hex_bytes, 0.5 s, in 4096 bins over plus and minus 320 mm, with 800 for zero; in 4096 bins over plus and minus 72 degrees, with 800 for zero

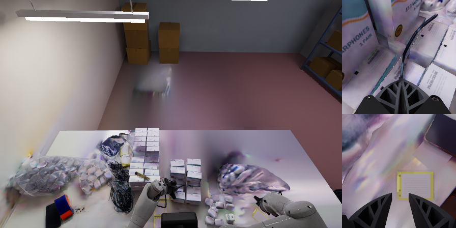R 632 1199 322, 20 96 18, 67 0 -74, 25. L 77 1221 455, 61 73 31, 45 0 -89, 2. Camera 1320, 2 71 71, 100 -3 0

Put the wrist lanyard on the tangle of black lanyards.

800800800800800800BA58557FC79B800800800FFF
